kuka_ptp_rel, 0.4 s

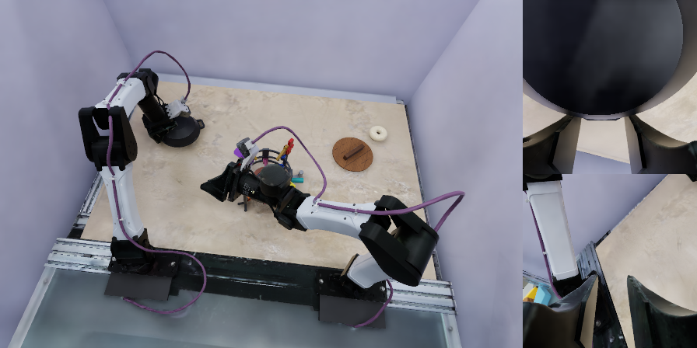R joints 58 89 41 45 -14 40, 189 119 212, 31 95 -6, 70 -27 -66, 31. L joints 7 133 112 -66 6 66, 444 384 36, 6 -11 -99, -85 -53 1, 46. Camera -118 -37 864, 47 3 -88, 10 -99 2

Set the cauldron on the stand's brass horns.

R: PTP_REL {A1 2.27, A2 8.97, A3 2.71, A4 8.54, A5 3.25, A6 0.71}
R: GRIP(31.3)
L: PTP_REL {A1 -0.68, A2 -2.54, A3 -2.53, A4 -1.27, A5 -3.57, A6 -17.80}
L: GRIP(0.0)
